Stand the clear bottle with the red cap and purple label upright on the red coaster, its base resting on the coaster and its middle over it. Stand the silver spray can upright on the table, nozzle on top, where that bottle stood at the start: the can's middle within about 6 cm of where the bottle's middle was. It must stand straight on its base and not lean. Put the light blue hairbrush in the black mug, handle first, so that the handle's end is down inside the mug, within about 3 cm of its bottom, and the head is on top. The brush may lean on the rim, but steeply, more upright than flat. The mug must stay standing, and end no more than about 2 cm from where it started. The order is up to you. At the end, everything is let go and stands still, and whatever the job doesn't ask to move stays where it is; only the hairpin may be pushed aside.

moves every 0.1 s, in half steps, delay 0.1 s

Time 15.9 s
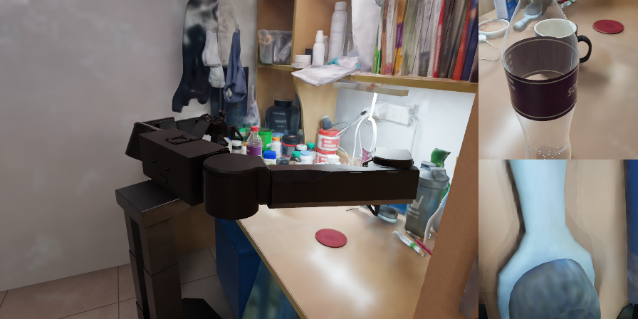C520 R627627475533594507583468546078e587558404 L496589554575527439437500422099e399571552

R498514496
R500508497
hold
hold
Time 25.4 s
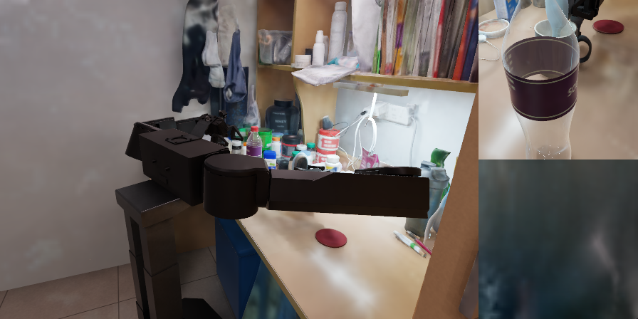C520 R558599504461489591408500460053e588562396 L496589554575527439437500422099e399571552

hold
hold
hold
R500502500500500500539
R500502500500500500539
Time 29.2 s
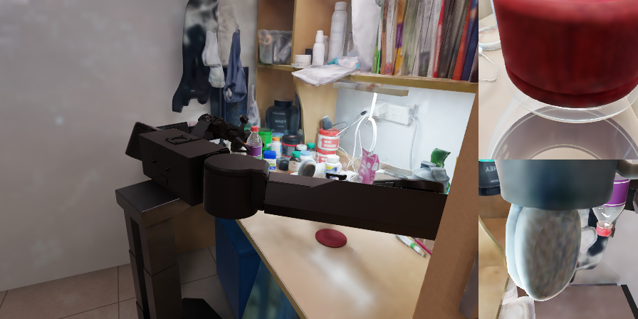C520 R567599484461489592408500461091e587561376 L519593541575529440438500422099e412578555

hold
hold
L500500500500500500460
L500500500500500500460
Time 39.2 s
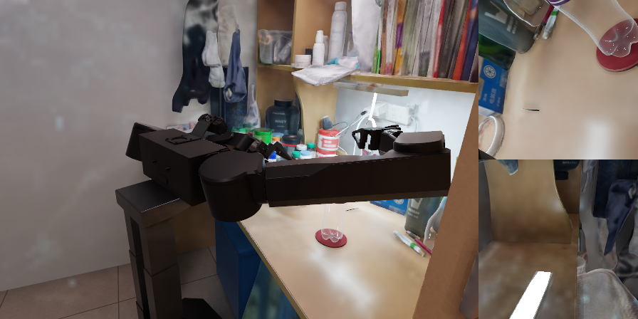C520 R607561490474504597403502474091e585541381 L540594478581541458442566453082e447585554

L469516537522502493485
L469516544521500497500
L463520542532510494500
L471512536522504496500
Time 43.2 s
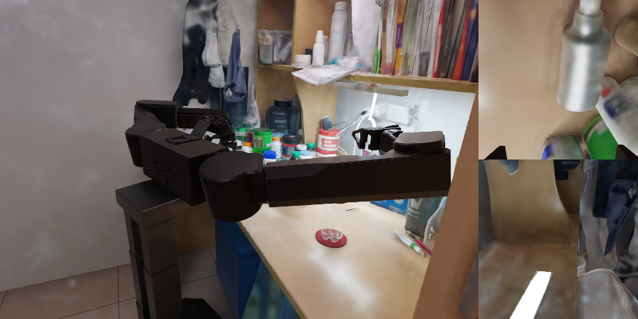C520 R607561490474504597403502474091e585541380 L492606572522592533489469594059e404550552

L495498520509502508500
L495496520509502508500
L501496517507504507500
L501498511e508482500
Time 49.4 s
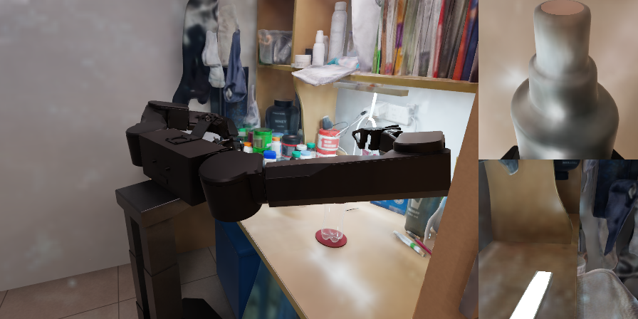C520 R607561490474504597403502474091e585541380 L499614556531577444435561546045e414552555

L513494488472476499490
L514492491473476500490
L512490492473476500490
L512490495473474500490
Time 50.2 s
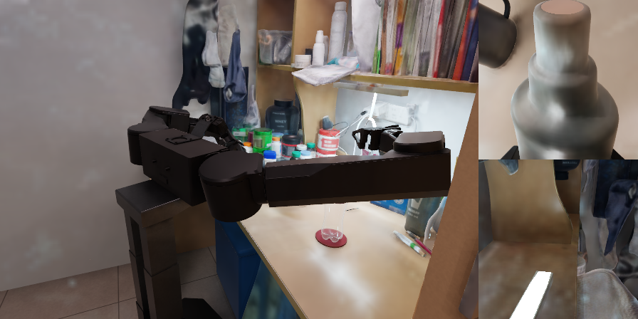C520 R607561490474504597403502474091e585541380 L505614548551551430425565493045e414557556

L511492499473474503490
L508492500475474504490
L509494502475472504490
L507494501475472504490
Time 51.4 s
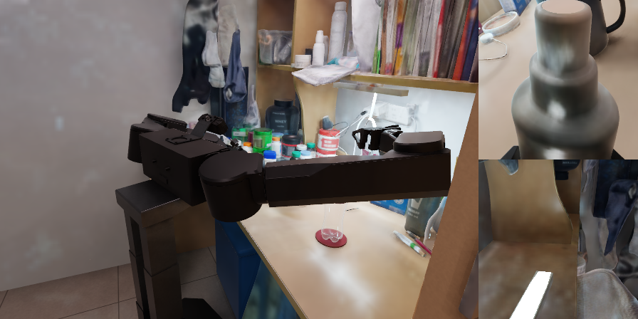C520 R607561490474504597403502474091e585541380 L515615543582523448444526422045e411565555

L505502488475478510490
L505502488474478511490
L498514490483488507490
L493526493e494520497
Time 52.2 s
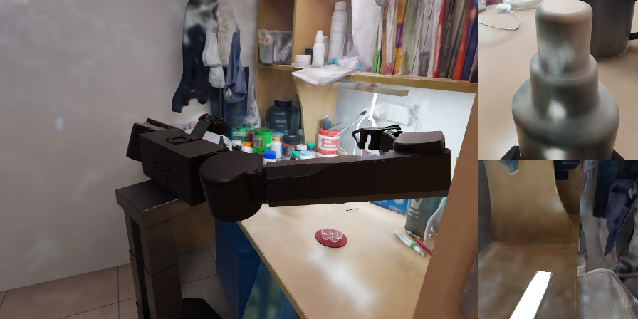C520 R607561490474504597403502474091e585541380 L517622541589521459458503409045e410571555

L503508505500498500490
L503510505
L505508507
L505506507
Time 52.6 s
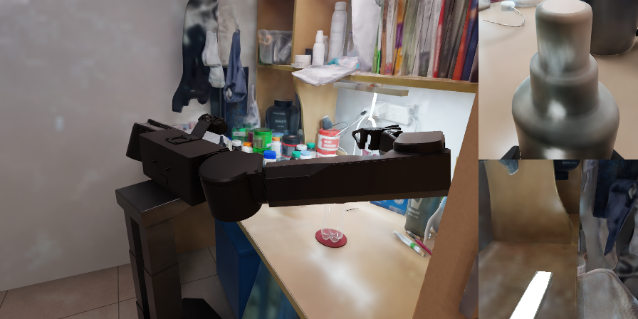C520 R607561490474504597403502474091e585541380 L517624541589520460459502409045e411572555

L503502505
L500502506
L500500506
L499500504
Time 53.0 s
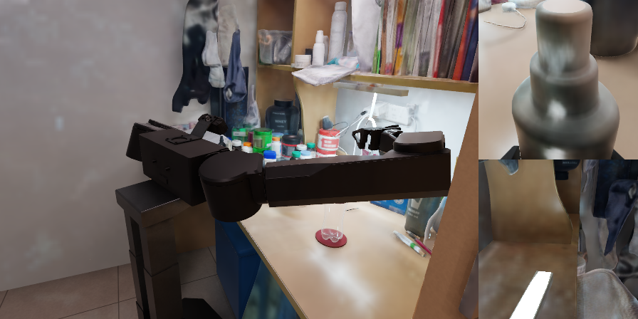C520 R607561490474504597403502474091e585541380 L518625541590520460459503409045e411572555

L499502504
L499502504
L499502504
hold
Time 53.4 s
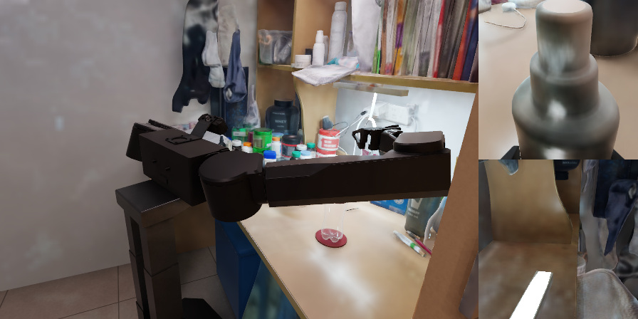C520 R607561490474504597403502474091e585541380 L518625541590520460459503409045e411572555

hold
hold
hold
L499500501500498500529
L500500500500500500529
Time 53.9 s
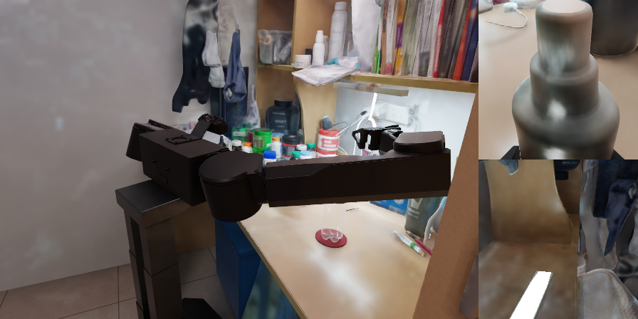C520 R607561490474504597403502474091e585541380 L518625542590520461459503409046e411572555

L499498499500500500525
L501492499499500499506
L503490497
L501492499
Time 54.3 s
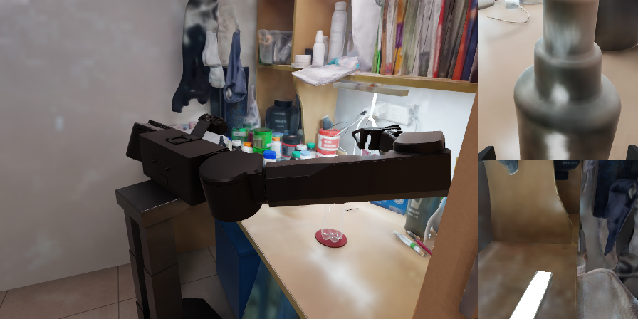C520 R607561490474504597403502474091e585541380 L517626542590521461460503408072e411572555

L500494497
L487480502
L475464510
L460442521
L451430528
L449424527
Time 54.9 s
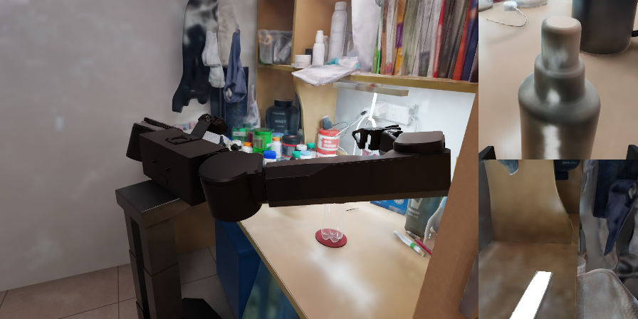C520 R607561490474504597403502474091e585541380 L512620544589522460459502409072e406569554

L449422524
L471448514
L492474506
L501492496
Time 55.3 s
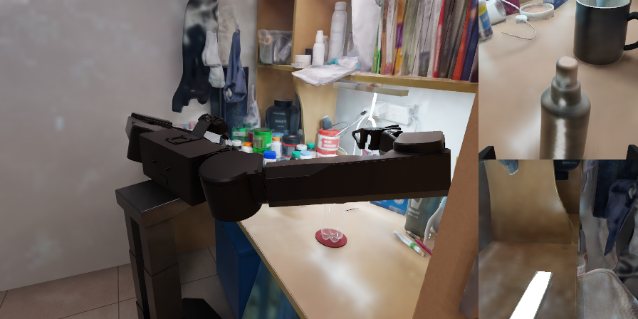C520 R607561490474504597403502474091e585541381 L503610549590521462460503408072e396563551

L503492494
L504492496
L504492496
L504494496
L503494497
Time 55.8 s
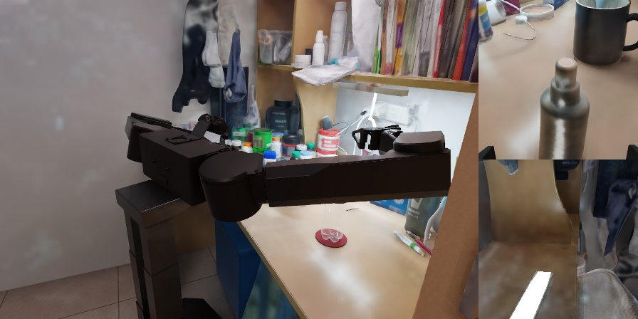C520 R607561490474504597403502474091e585541381 L503610548590521462460502408072e396563550

L503494497
L501496499
hold
hold
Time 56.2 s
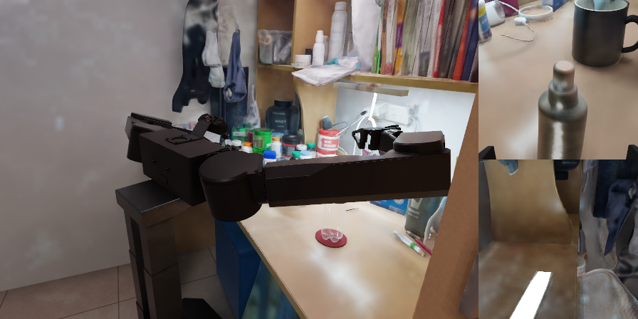C520 R607561490474504597403502474091e585541381 L503609548590521461460502408072e396563550

hold
hold
hold
hold
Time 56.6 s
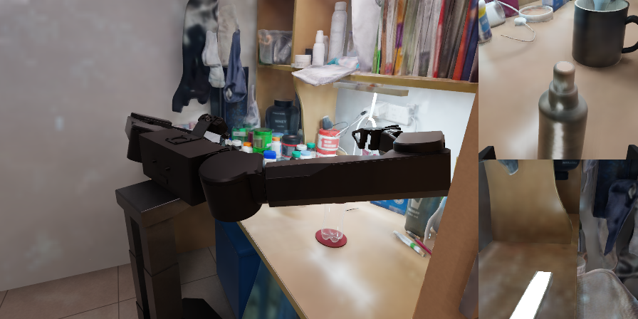C520 R607561490474504597403502474091e585541381 L503609548590521461460502408072e396563550

hold
hold
hold
hold
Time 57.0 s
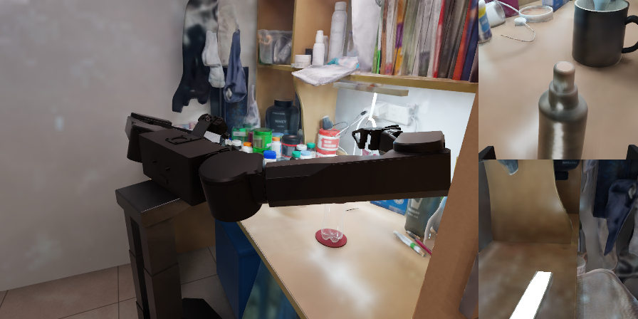C520 R607561490474504597403502474091e585541381 L503609548590521461460502408072e396563550

hold
hold
hold
hold
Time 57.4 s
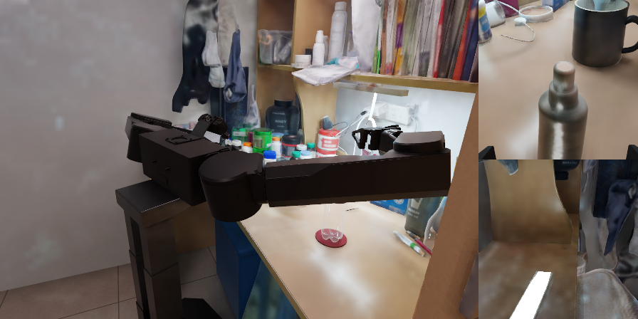C520 R607561490474504597403502474091e585541381 L503609548590521461460502408072e396563550

done
